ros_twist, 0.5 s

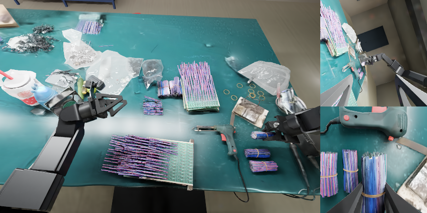R 416 -425 86, 1 33 -94, 100 2 1, 29. L 482 153 225, 32 -94 11, -35 -1 94, 67. Base. Camera 219 24 651, 50 -1 -87, 2 -100 3

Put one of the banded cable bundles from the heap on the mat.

right_twist: {linear: {x: -0.004, y: 0.008, z: -0.101}, angular: {x: 0.02, y: 0.00, z: 0.01}}
right_gripper: {position: 0.010}
left_twist: {linear: {x: 0.000, y: 0.000, z: 0.000}, angular: {x: 0.00, y: 0.00, z: 0.00}}
left_gripper: {position: 0.068}
cmd_vel: {linear: {x: 0.000, y: 0.000}, angular: {z: 0.000}}
